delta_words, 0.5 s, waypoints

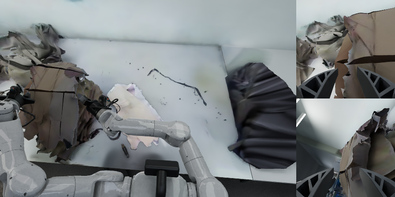R -353 771 538, -77 -6 64, 18 94 30, 40. L -649 754 549, -27 51 82, 93 35 9, 39. Camera 1141, 1 82 57, 100 -1 0

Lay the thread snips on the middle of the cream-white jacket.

R right 80 down 29 near 114 ccw 10 tipright 22 open 1 L up 4 near 1 tipaway 0 open 1
